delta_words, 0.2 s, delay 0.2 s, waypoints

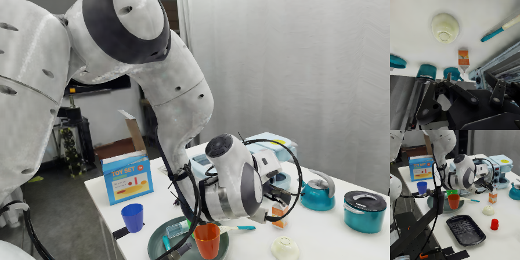R 194 446 678, 46 75 48, -73 2 68, 88. Camera 577, -3 28 96, 100 9 0

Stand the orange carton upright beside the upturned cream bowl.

R right 2 up 2 away 1 tipaway 0
